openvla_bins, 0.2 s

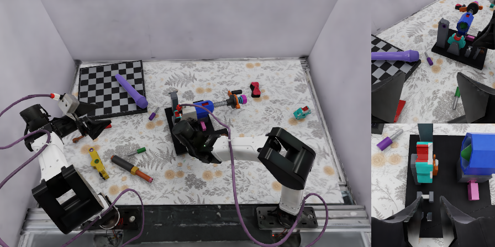R -2 18 1003, -22 -49 84, 96 -24 11, 25. L -287 -33 876, 75 -52 40, 66 63 -41, 80. Camera 963, -2 -51 -86

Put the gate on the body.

129 130 125 129 129 128 71 128 128 128 128 128 128 220
